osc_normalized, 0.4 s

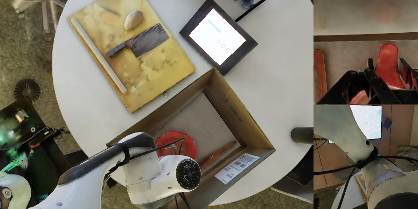R 492 -206 129, -26 0 -96, 0 100 0, 43. Camera 555 -66 933, 11 7 -99, 85 -53 5

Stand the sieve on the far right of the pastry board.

[0.140, 0.080, 0.407, 0.000, 0.000, 0.000, 0.93]
